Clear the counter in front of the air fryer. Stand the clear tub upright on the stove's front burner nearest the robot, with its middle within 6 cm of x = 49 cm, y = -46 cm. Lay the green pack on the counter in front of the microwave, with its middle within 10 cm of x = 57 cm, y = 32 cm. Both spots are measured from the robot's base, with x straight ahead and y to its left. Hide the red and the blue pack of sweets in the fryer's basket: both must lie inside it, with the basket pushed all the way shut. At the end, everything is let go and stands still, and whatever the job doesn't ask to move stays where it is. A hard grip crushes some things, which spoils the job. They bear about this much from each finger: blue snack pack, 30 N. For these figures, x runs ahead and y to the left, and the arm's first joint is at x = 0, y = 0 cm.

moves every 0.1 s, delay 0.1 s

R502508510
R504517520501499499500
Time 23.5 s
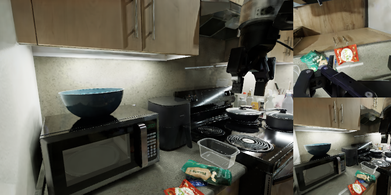C509 R566517336486599492410484460088e654458252

R506526531502499498500
R508531539503499497500
R509533542503498497500
R507524532502498498500
R507523532502498498500
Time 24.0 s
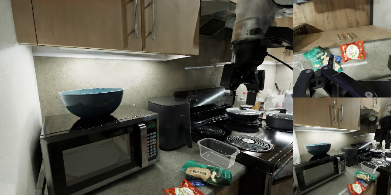C509 R568526346488599494410486460088e650455256

R508524535503499498500
R509527539503499497500
R508522531502499498500
R508523532502498498500
R509525535503498498500
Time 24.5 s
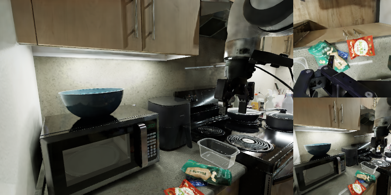C509 R569536356490599495410489459088e645451263

R510528539503498497500
R509522531502498497500
R508524532502498497500
R508524536503498497500
R508526541503498497500
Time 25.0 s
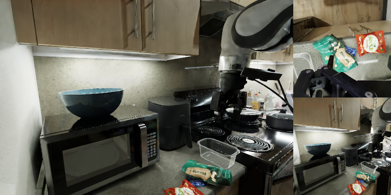C509 R572545367492600497410492457088e639448271

R507520533502498498500
R507521535502498498500
R507522538503498498500
R508525543503498497500
R507519534502498497500
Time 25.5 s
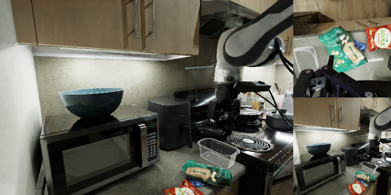C509 R574555377494600500410495456088e633447280

R507521536502498497500
R507523539503498497500
R508526543503498497500
R507520535502498497500
R507522537502498497500
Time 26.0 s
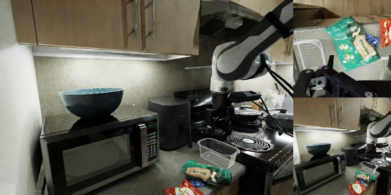C509 R576564388497600502411498455088e627447291

R507523539503498497500
R508527543503498497500
R507521535502498498500
R507523537502498497500
R507523540503498497500
